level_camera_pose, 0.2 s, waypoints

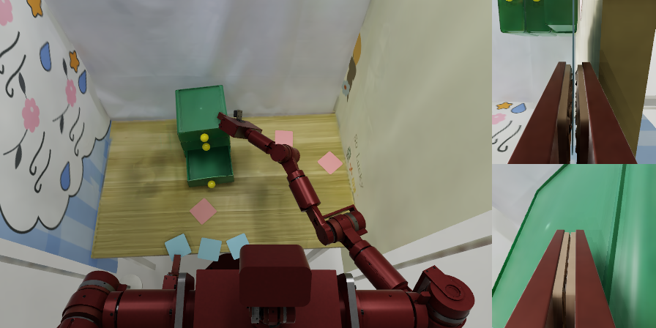R -74 1080 652, -68 31 66, 62 73 30, 0. L -234 1300 181, 8 1 100, 0 100 -1, 1. Camera 1313, 1 92 40, 100 -1 0
R481770413432531566562573530000 L442825295508501600500600499001

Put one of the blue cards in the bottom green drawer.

L442815297512510599502599489000
